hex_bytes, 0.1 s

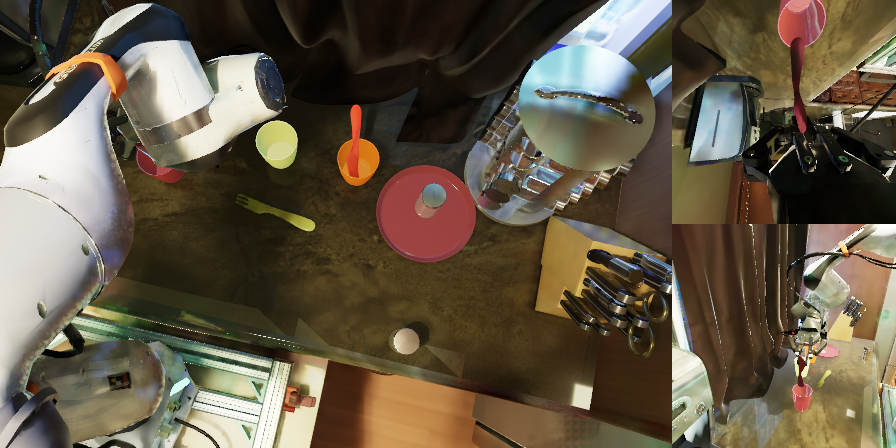R -361 787 320, -84 54 8, -10 0 -100, 21. Camera 1024, 0 98 20, 100 0 0

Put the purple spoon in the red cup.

89C80A8448077F2803FEE
